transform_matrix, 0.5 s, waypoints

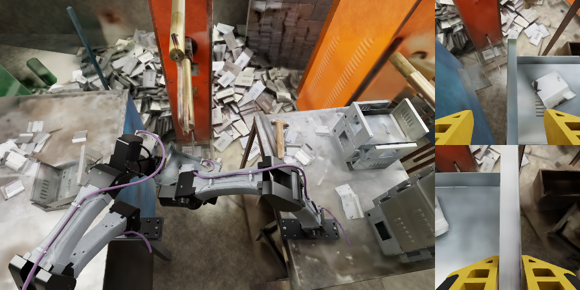R 136 40 87, 58 -23 -78, -35 -94 2, 12. L 204 232 159, 66 -24 -72, -33 -94 0, 51. Camera -199 22 899, 52 -1 -85, 0 -100 1
right matrix: 0.734 -0.352 0.580 0.136 -0.265 -0.936 -0.232 0.040 0.625 0.017 -0.781 0.087; gripper: 0.012
left matrix: 0.676 -0.334 0.656 0.204 -0.237 -0.942 -0.236 0.232 0.697 0.004 -0.717 0.159; gripper: 0.051

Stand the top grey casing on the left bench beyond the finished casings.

right matrix: 0.724 -0.353 0.593 0.138 -0.265 -0.936 -0.233 0.040 0.637 0.011 -0.771 0.089; gripper: 0.000
left matrix: 0.671 -0.341 0.658 0.205 -0.239 -0.940 -0.243 0.230 0.702 0.006 -0.712 0.148; gripper: 0.044
